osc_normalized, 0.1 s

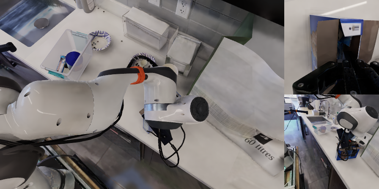R 497 -140 132, 8 43 -90, 12 89 44, 4. Camera 201 -308 949, 35 29 -89, 66 -75 1

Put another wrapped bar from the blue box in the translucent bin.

[0.000, 0.000, 0.000, 0.000, 0.000, 0.000, 0.89]
